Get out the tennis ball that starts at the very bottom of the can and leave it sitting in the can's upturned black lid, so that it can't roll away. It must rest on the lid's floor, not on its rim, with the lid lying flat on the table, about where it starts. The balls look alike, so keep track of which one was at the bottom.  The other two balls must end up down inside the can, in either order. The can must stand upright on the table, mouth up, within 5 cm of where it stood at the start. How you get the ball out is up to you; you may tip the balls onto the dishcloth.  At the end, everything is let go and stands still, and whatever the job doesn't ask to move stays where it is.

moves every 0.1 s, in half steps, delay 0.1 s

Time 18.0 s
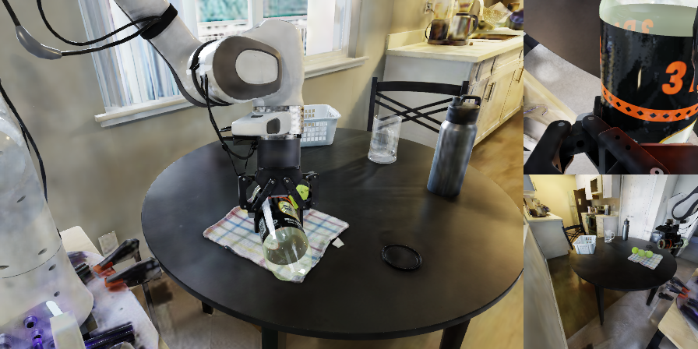C527 R505592372497596471599507515076e417459357

R467442577545492516490
R467448583543492516490
R466450587543494516490
R466454589543494516490
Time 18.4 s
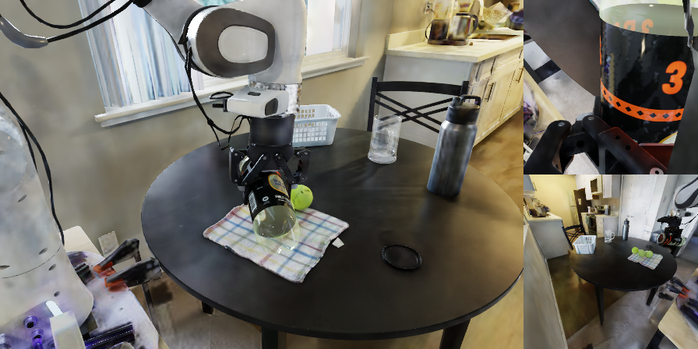C527 R500584383490599491597511522076e410458351

R468454592543494516490
R472458592543494516490
R474460594543494516490
R477466596543494516490
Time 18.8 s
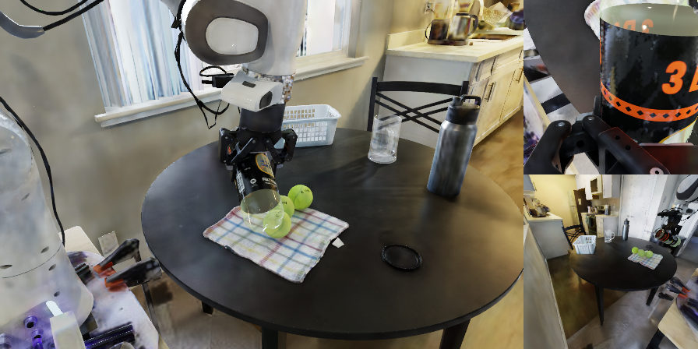C527 R493578396482598512594514530076e407458347

R479472599543494518490
R481476599541496518490
R483478597541496518490
R485482597539496517490
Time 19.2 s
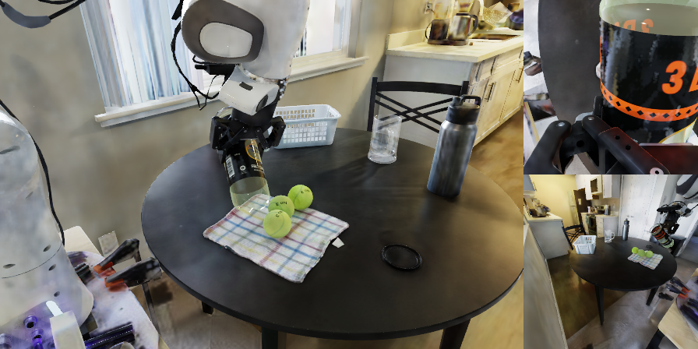C527 R486574410473591531591514538076e407458346

R488486595539496517490
R490490595537496517490
R492496596537496517490
R494500596537496517490
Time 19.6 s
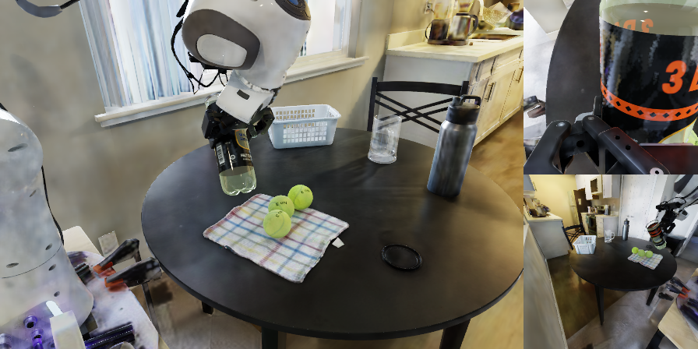C527 R479570423463579548588513546076e409458347

R496504594537496517490
R496510594535496517490
R498514594535496517490
R497520596533496517490
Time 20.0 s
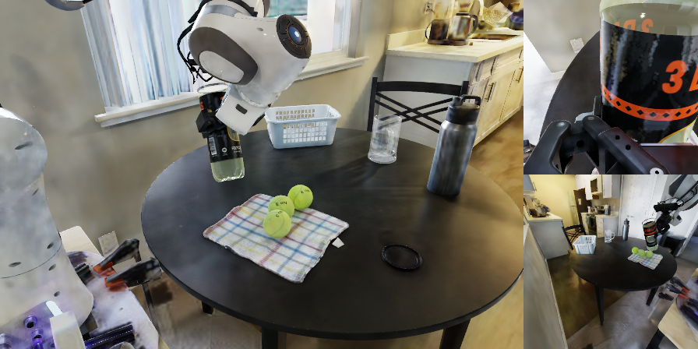C527 R473568435455566561585510553076e413458352

R497526596533496517490
R499532596533496517490
R497538596531496517490
R499546596529496515490
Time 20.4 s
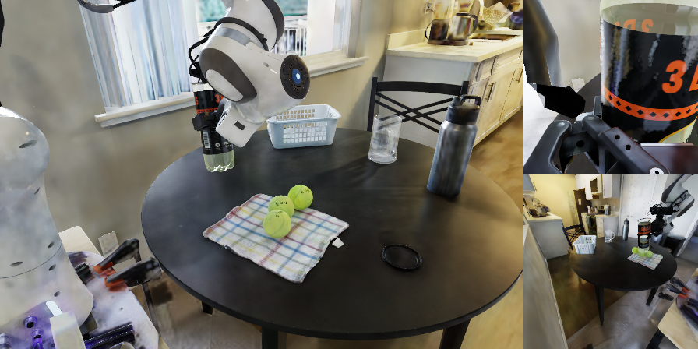C527 R466567450446544571581504559076e420460363

R497552598527496514490
R496560596521498512490
R494568594513498509490
R496580588505500507490
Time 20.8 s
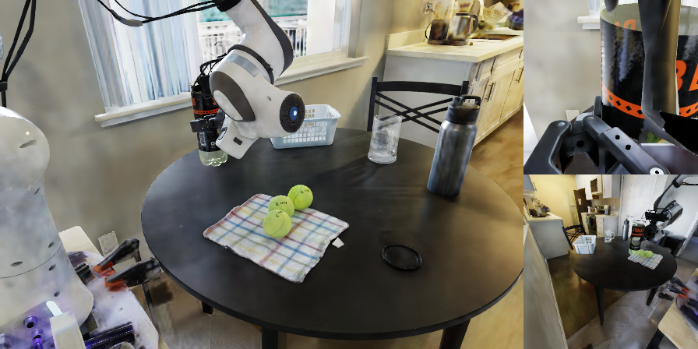C527 R461570462441528575578498562076e426464376

R498588586
R501598578494504503490
R502602568492504503490
R510590549492504503490
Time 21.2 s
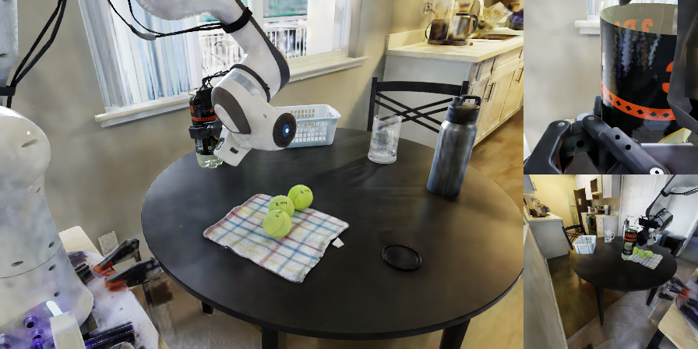C527 R456577473439524575577497564076e430469386

R517592538490506501490
R521588530490506501490
R522586526490506501490
R520576522492506501490
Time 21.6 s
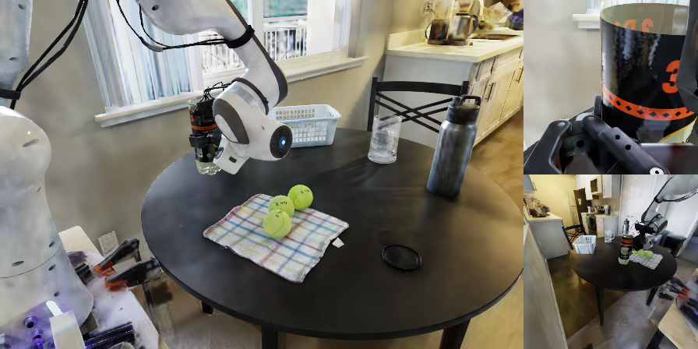C527 R455584477438523575577497564076e433474392

R520572520492506501490
R521568516492506501490
R523564514492506501490
R523562512492506501490
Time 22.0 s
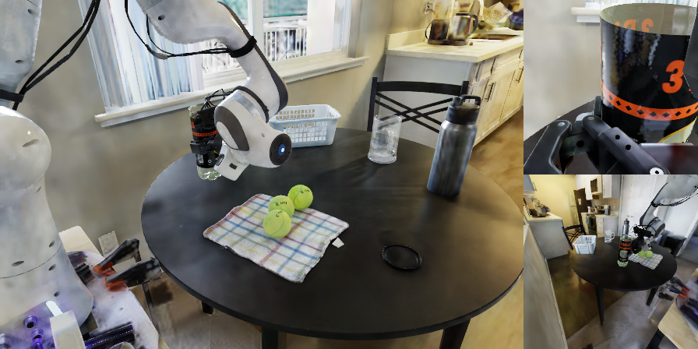C527 R455589478438524575577497564076e435476395

R521558512492506503490
R519556508492506503490
R516554503492506503490
R516550501492508503490
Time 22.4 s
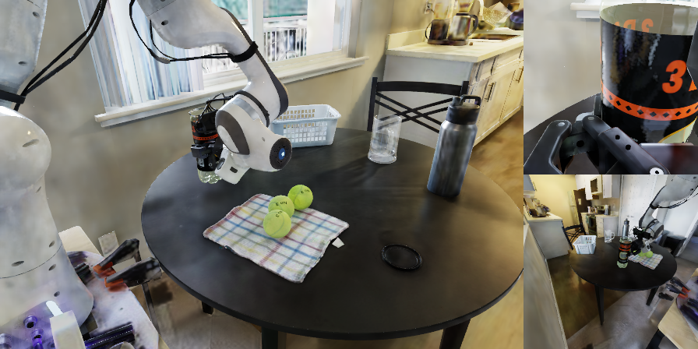C527 R455592479438524575577497564076e435478397

R518546504492508503490
R518542504492508503490
R518540504494506503490
R518538504494506503490
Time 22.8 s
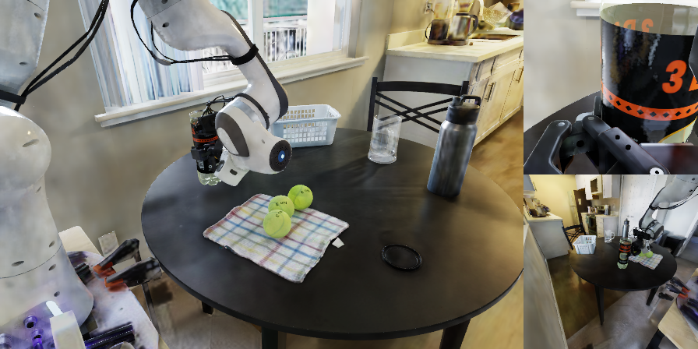C527 R454593478438524575577497564076e436479398

R518538504494506503490
R518536506494506501490
R514528505494504501490
R509518507
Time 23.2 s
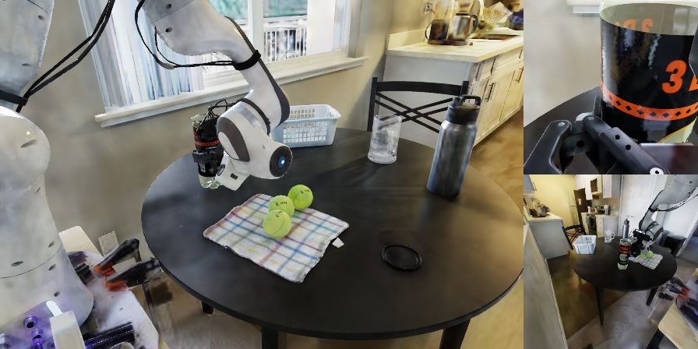C527 R456597478440524576578499562076e437480399

R504506504
R502502502
hold
hold
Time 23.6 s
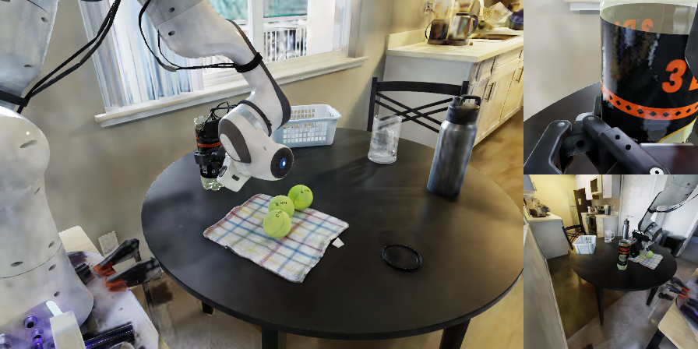C527 R457598479440525576578499562076e438481399

hold
hold
hold
hold
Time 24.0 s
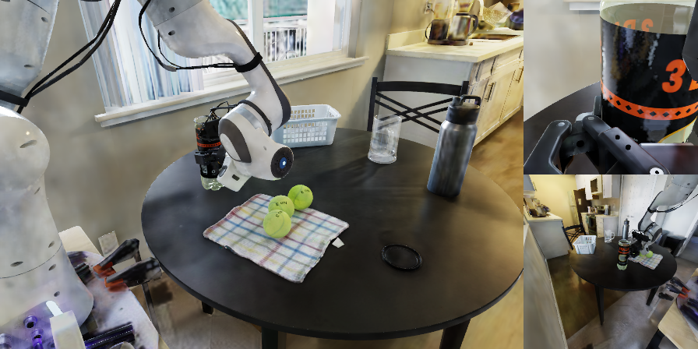C527 R457598479440525576578500562076e438481399

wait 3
R498502498498500500514
R498502498498500500513
R499500494498500500513
R495494492500500500508
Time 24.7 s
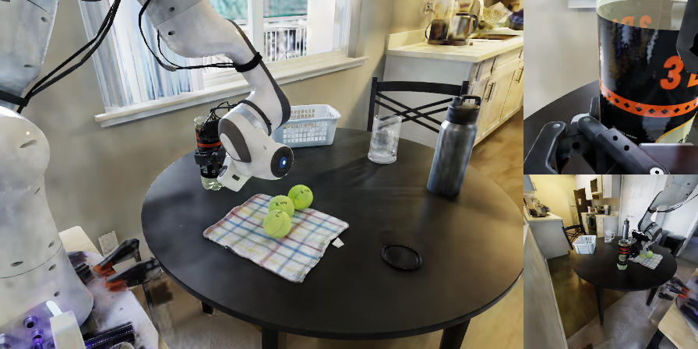C527 R457599479441527576579501561085e438481399

R500480480
R509470467
R527462446500498498500
R540456429496498496500
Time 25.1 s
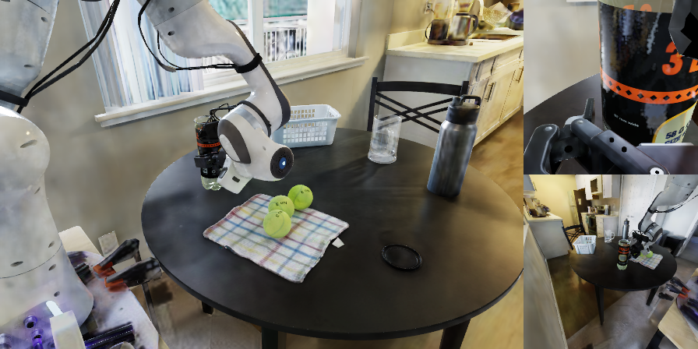C527 R458600477441529576579501561089e438481399

R549446420487500489500
R549442418479502484500
R545438420472504479500
R539434421468504477500
